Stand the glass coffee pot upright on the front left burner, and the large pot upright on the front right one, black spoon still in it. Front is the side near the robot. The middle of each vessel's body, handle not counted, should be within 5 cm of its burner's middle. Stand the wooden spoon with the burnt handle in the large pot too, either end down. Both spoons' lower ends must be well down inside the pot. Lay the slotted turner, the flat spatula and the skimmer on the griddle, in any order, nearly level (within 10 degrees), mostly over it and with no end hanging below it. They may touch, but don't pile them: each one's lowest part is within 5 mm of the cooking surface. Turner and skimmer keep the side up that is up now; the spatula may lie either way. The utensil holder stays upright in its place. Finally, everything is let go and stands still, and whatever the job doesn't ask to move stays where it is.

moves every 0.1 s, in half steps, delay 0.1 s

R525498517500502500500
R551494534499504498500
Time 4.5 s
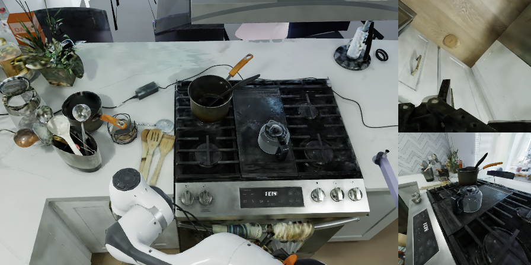C554 R446762344486599496428487432084e554682277

R556494538
R572490544501506497500
R581488547502506499500
R580488541
R586486544502504499495
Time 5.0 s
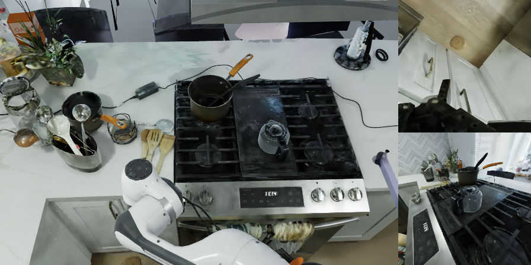C554 R455761351487599496424488436084e555683276

R589486545501504497495
R582488542502504496500
R583488543501504497500
R586488547501504497500
R580488541
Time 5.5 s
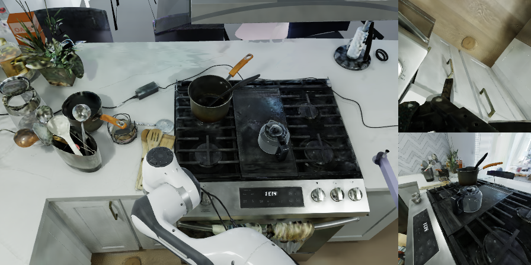C554 R468759360488599497422489439078e557685272

R582488544501504497500
R585486545501504497500
R578484542501504497500
R582480544501504497495
R584478548501504497495
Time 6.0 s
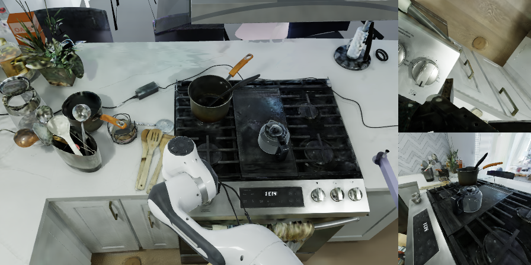C554 R482759368489599498419490442078e556686270

R577478545501504497500
R581478547501504497500
R583480551499504496500
R578480547499504496500
R581482550497504495500
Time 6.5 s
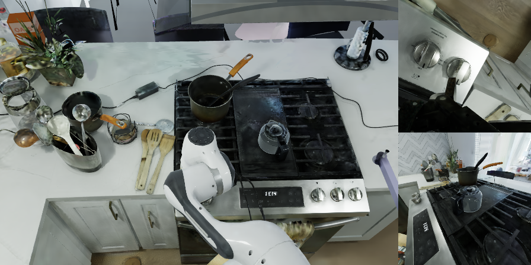C554 R495757376489599500416491446073e555686269

R583482553497504495500
R576482551497504495500
R580482553497504495496
R586482554497504495500
R580482548497504495500
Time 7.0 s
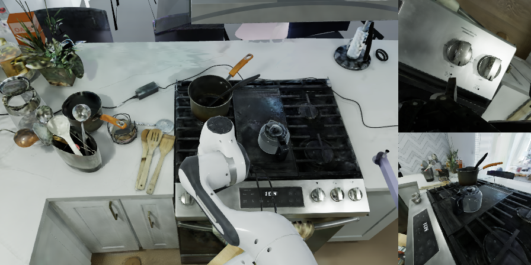C554 R508756385490600500414492450071e553684271

R583482551497504495500
R586482554497504495500
R579482551497504495500
R583482553496504493500
R587482556497504492500
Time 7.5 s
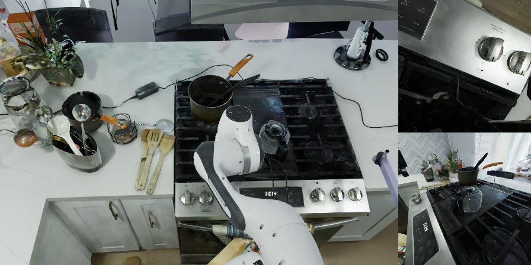C554 R521754394491600501412493454069e551682275

R581484550496504493500
R584484552497504495495
R587484556497504495495
R581484550497504495495
R584484555498504494500
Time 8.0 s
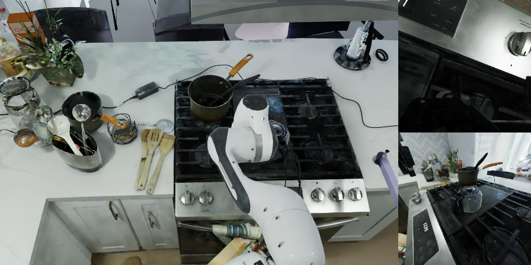C554 R534753402493600501410494458064e548678282

R588484557498504494500
R581484554498504494500
R585488557498504494500
R587490560498504494500
R581490557498504494500
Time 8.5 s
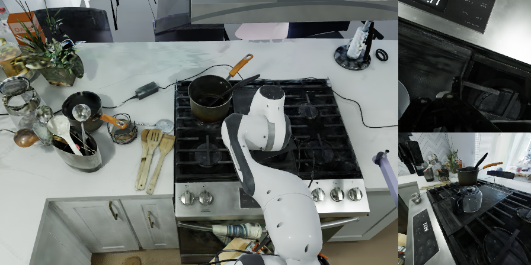C554 R547751410495600500408495461064e545676290

R581492562499504496495
R582494566499506496495
R572494563
R574498566501506497500
R577498569
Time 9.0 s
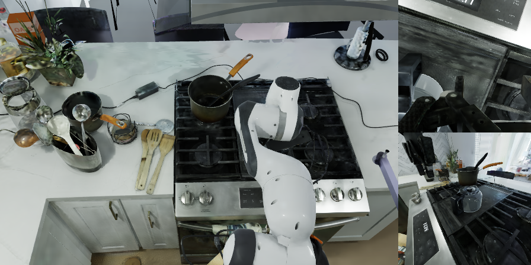C554 R562752418497600499406497466059e542674300

R572498565501504497500
R573500567501504497500
R570502567501504497500
R565502563502504496500
R555500555
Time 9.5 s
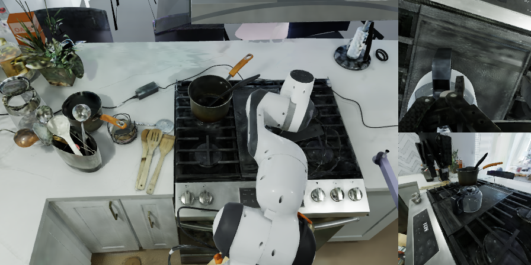C554 R574753426498600499405497470059e537673313

R548500548502502496496
R542498542
R540498536501502497500
R537498531
R533496529
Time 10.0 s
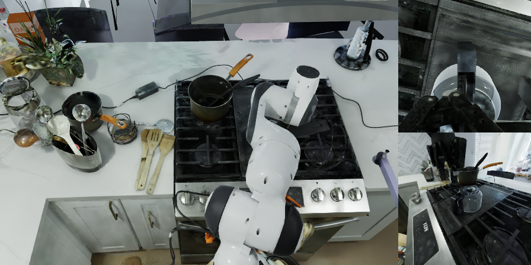C554 R580755432499600499404499472054e532674323

R529496526
R528494525
R527494523502500499500
R522494519
R517492515
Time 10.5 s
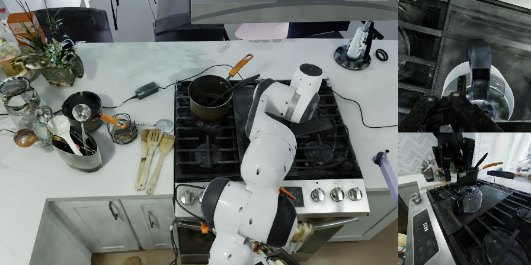C554 R584756434500600499404500473054e530676328

R512492514
R509490511
R508490509
R508490509
R507492507
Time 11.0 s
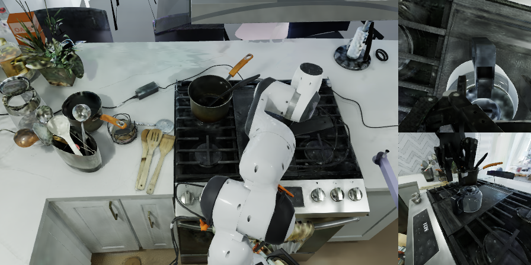C554 R585756435501600499404500473054e530676330

R505496504
hold
hold
hold
hold
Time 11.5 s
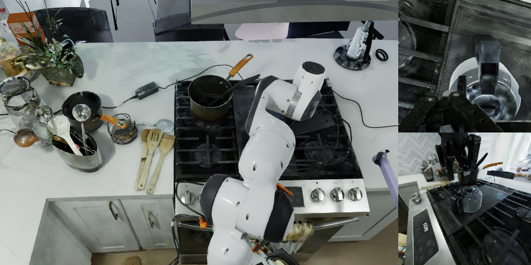C554 R586755436500600500404500472054e529676331

hold
hold
R497528495
R495552492
R493562490
R496570493
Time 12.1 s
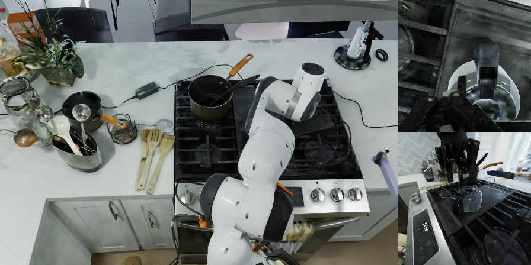C554 R586757435500600498404500473054e529677331

R494566499
R494560502506498501500
R494552502507498500500
R495544503507498500500
R495536503
